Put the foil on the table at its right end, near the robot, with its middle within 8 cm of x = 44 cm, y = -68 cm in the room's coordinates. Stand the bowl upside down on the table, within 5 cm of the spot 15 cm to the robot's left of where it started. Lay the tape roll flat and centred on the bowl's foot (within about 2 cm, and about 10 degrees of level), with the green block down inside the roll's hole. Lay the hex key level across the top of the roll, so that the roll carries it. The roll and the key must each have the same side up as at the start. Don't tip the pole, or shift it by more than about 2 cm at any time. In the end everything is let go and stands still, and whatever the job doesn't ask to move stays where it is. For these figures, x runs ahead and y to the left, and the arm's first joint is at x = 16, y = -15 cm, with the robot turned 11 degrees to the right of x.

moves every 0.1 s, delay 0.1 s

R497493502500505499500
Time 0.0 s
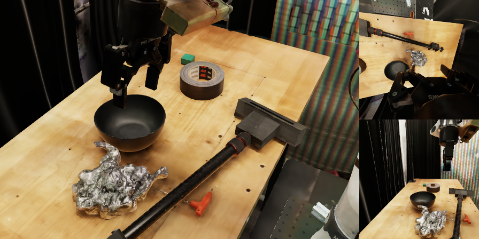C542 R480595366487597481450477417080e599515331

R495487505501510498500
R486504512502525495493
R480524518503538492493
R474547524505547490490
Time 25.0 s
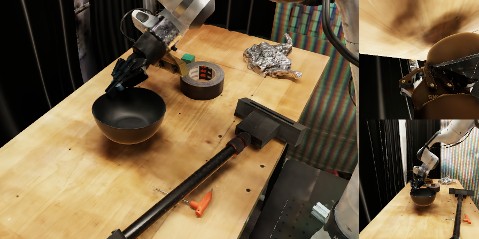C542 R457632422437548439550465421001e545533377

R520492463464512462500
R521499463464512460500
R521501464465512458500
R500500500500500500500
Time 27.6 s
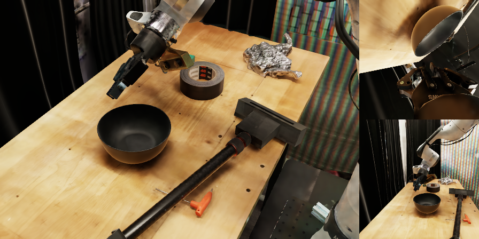C542 R459628415446548431550453428025e546531375

R499502510520476524514
R500503507516480519511
R501503505512483516500
R502503503507487510500
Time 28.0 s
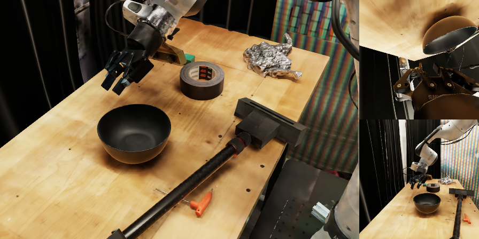C542 R458627418447550431570481432044e546532376

R503504501503491505500
R504505500501493502500
R504505499499494500500
R504505498499495500500
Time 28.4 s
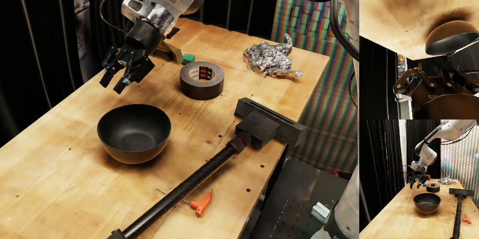C542 R458627418448550431574487434044e546533377

R504505498499495499500
R503505499499496499500
R502503500
hold
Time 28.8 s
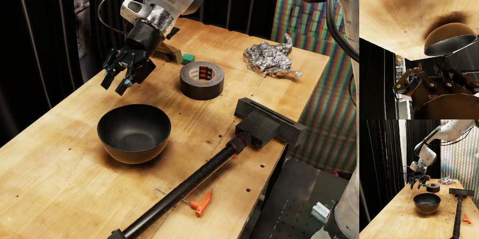C542 R459628418451550429576485437044e545534378

hold
hold
hold
hold
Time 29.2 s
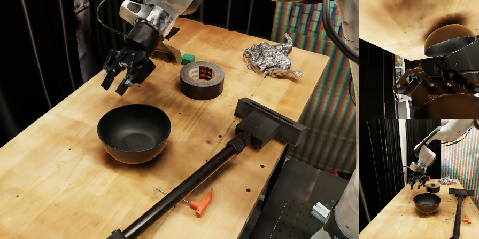C542 R459628418451550428577485438044e544535379

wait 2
R498509495
R496520492
R493531488
R491541486
R490540488
R490535490
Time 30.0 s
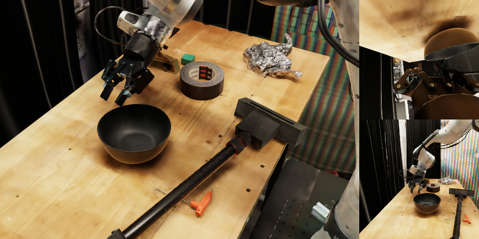C542 R458637414454549426578484440044e542537380

R491522495501503501500
R493512498501503501500
R494505501501504501500
R493503502501504501500
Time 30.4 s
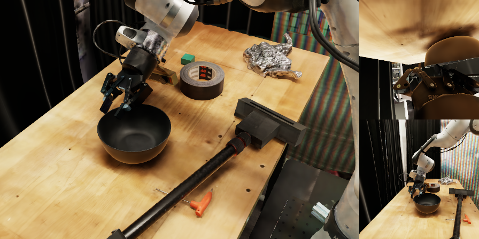C542 R457642412454549426578483440044e540540381

R493503502501504501460
R494503502501504501460
R496503500501503501460
R498503499501502500468
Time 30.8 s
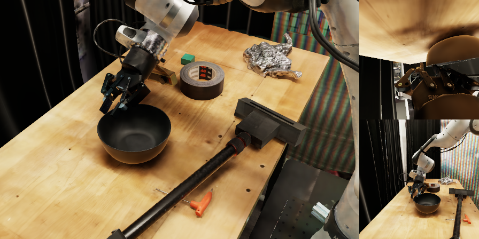C542 R455642413452549427577484438024e540540381

R499502498501501500476
R500500499501500500484
R501499500501500500493
R502499500501500500495
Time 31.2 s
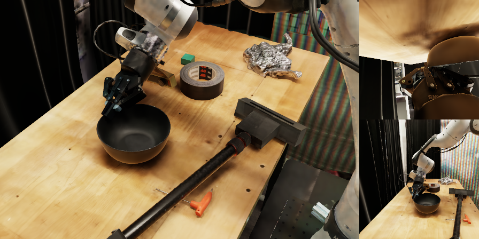C542 R455643412451549428577484438006e540539381

R502499500501500500495
R502499500500500500495
R502499500
hold
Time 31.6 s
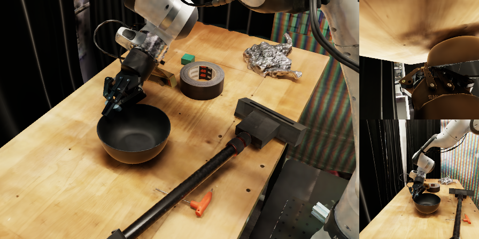C542 R455643413451549428576485437006e540539380

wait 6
R500492500
R500485500
R500477500
R501472499
R502471498
R504472497
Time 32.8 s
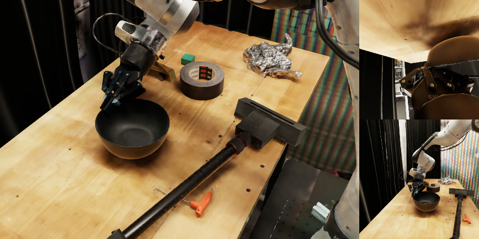C542 R454637413450549429577488437006e542537379

R505480496498499497495
R505487496498499497495
R504493496497499497495
R504496496497499496495
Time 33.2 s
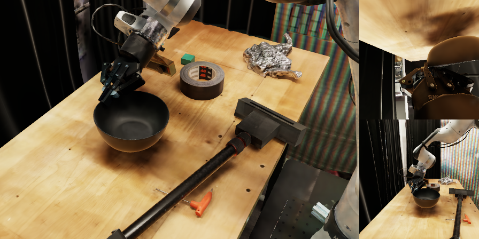C542 R454633413449550430577489437006e543535378

R504497497497499496495
R503496497497499497495
R502496499498499497495
R501497500
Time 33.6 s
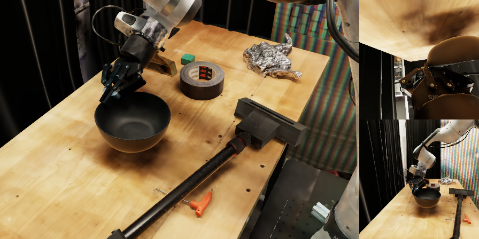C542 R455633412451549428577486437006e544535378

R500497502
R499498502
R499499502
hold
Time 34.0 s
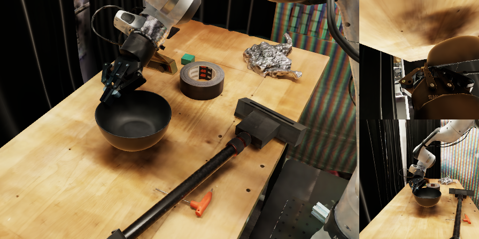C542 R455632412452550428577484438006e544535378

hold
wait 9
R502500497495503494495
R505498493491505488495
R509495487484509477495
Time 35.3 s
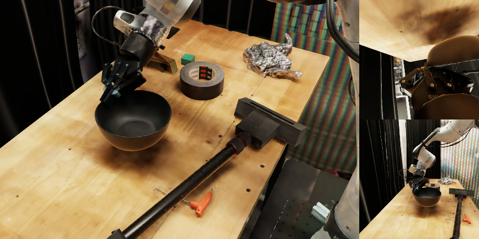C542 R456632412453549427575478437005e544535378

R512493482479512469495
R513494478477514463495
R514496476476514460495
R514498474477514458495
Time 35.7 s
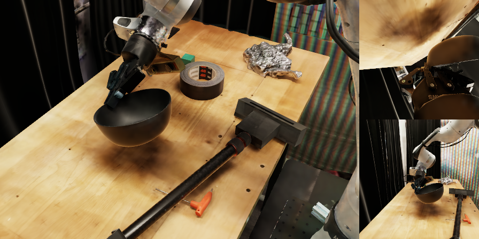C542 R460631406459546421553441439005e543535378

R515500473478514457495
R515501472479514456495
R516502471479514455495
R516502471480513454495
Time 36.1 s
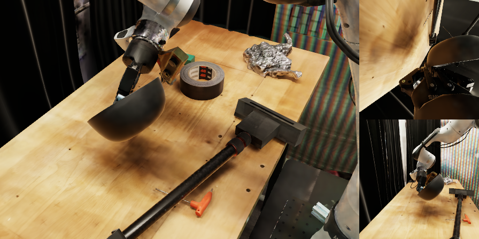C542 R464630400468542415511413452005e543535377

R516502472481513453495
R516501472483512453495
R516501472484511452495
R516501471485511451495
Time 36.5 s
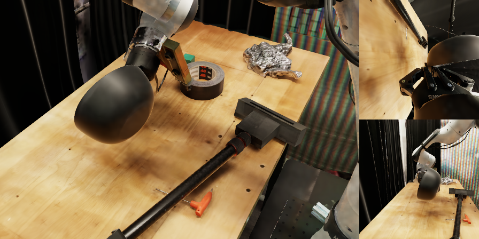C542 R469630392477538410463411472005e541535376

R516501471486510451495
R516502471487510451495
R516502472488509450495
R516502472490509450495
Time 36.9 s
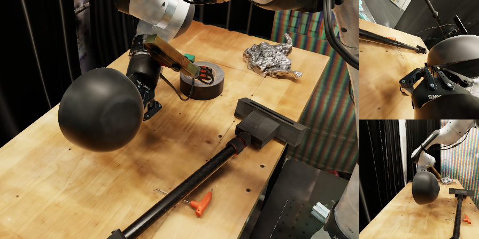C542 R473630385487533407422438489005e540535374

R516501472491508449495
R516504471492507449495
R516508471493506449495
R514520475495505457495
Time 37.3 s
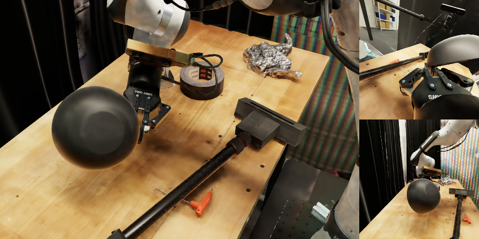C542 R478631378496528404401485499005e537537373

R512530479496504464495
R509532485498503476495
R506530490499502486495
R503524494500501493495
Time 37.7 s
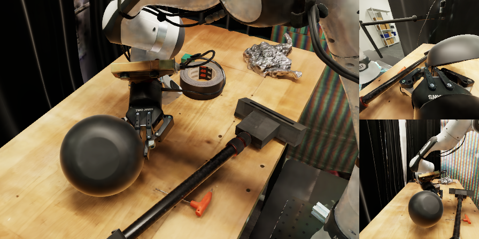C542 R481639373502524403401514502005e533540373

R500519497501501497495
R497516498
R495516499
R495514499
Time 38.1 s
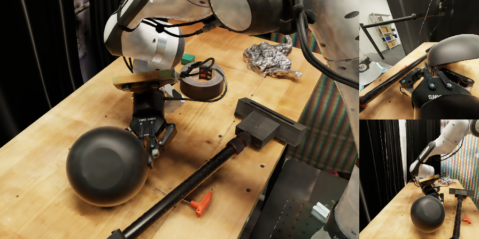C542 R482643373502523403402517502006e531543374

R495513499
R495512499
R495512499
R495512499
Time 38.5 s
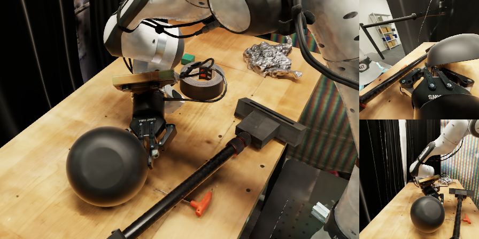C542 R482644373502523403402517502005e531543374

R495511498
R496509498
R496508498
R496507498
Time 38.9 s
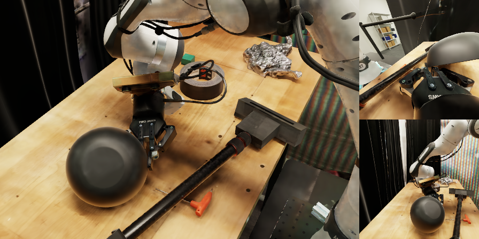C542 R482645373502523403402517502006e531543375

R496507498
R496507498502501500519
R496507498502501500519
R496506497501501500517
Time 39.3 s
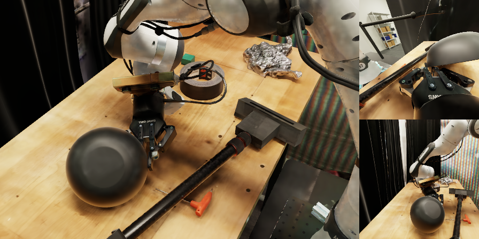C542 R481647373502526403402517503015e530544374

R498499496499500500509
R499501499503500501500
R500505502507500501500
R501510503510500501500
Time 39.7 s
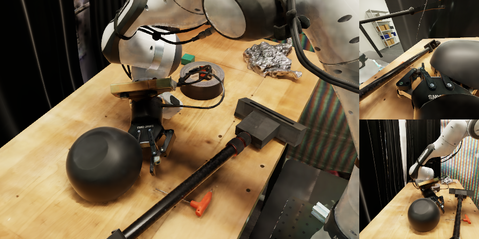C542 R480650373502528404402518504024e529544374

R503511502511500501500
R506508505509500501500
R508504509508499501500
R510499514505499501500
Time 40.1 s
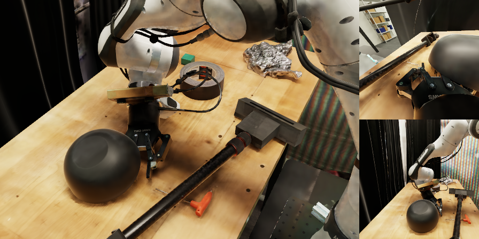C542 R478655374501537407402517506024e529544372

R510497518504499501500
R510498522503499500500
R509498524
R509497527
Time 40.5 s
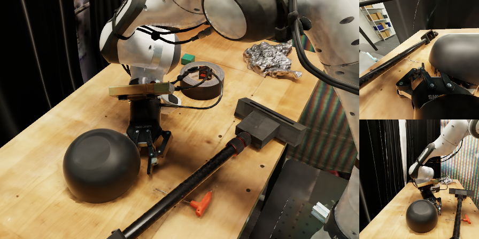C542 R478655379500540408402516507024e529544373

R509495528
R511490529
R513485528498497500500
R513486520498497500500
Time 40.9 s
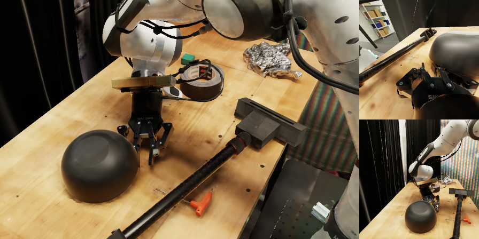C542 R479655386499542409402516508024e530545375

R511488513498497499500
R510491506498497499500
R509492503497497499500
R510493502497497499500
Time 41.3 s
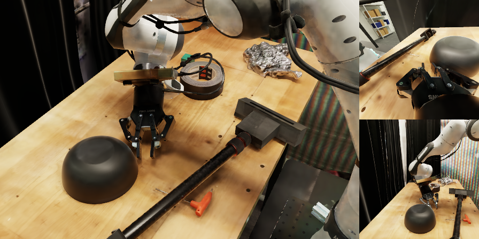C542 R479653388499542409402515509024e530545377

R510493502497497499500
R508495503
R505496503
R502498502
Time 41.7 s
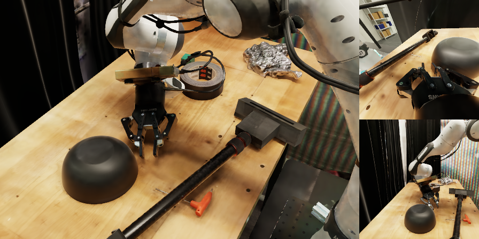C542 R482652389501540408402517506024e530546377

hold
hold
hold
hold
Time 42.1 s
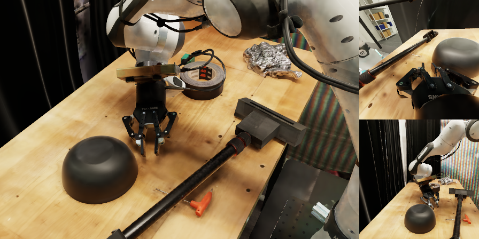C542 R482652389502540408401516505024e531545378

R501488503502500500500
R502476507503500500500
R507471531511501500505
R512469552518502500505
R516473571524503500507
R517479581527504500500
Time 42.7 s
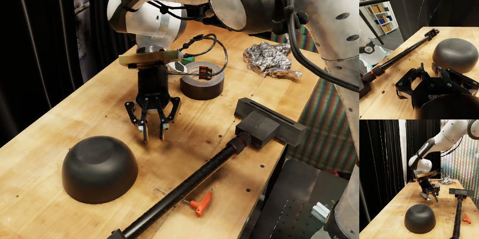C542 R486645402503551414401515505029e534542377

R517485583529505500508
R517489584529505500505
R516491583529504500508
R516492583529504500500
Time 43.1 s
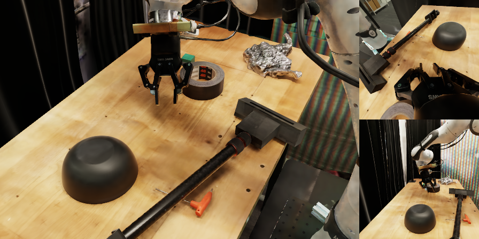C542 R493641429501574433401513512039e539538378

R515491583529503500507
R516491584529503501500
R516490584529502501507
R517489585529502502500
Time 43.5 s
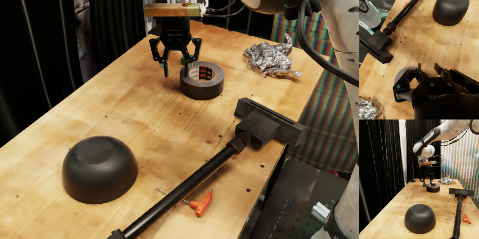C542 R499639455501591457402510517047e541537378

R517489585528501502507
R517489584528501502500
R516499577526501501506
R514509571524501501500
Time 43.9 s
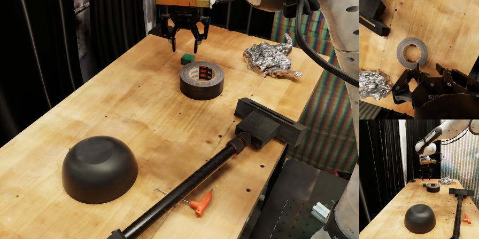C542 R505636480500599485402503521055e542537380

R509521550517500500500
R506528532511500500500
R502522517506500500500
R498513509504500501500
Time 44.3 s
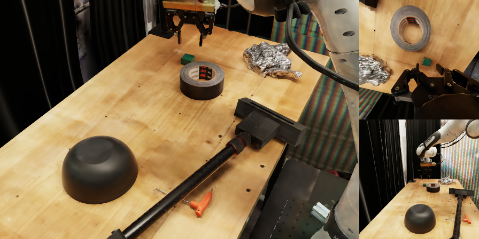C542 R508643492502600498402502521057e541540382

R496504505503500503500
R495499503502500503500
R495498502502500503500
R495498502502500503500
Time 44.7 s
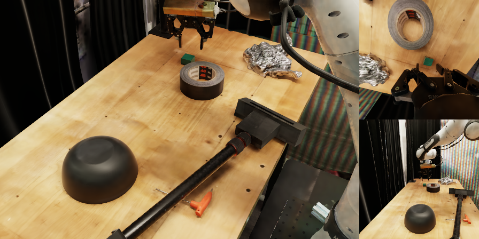C542 R509644493503600499402503521057e540541383

R495498501501500503500
R496499499501501503500
R498499498
R499499497
